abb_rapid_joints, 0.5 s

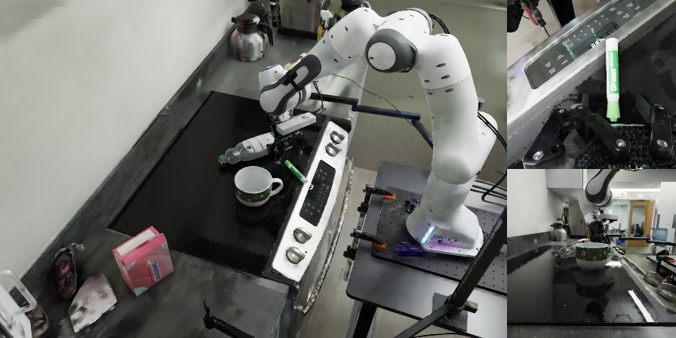R joints -17 31 1 -113 10 120 14, 485 -104 18, -36 27 -90, 61 79 -1, 68. Camera 207 980 1084, 26 -67 -70, -93 -36 0
MoveAbsJ [-16.6,31.5,0.5,-112.8,9.9,119.8,14.1], vmax, fine, tool0;
g_MoveTo 68.1;

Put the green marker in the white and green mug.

MoveAbsJ [-16.4,30.2,0.6,-115.5,10.2,122.4,13.8], vmax, fine, tool0;
g_MoveTo 67.8;
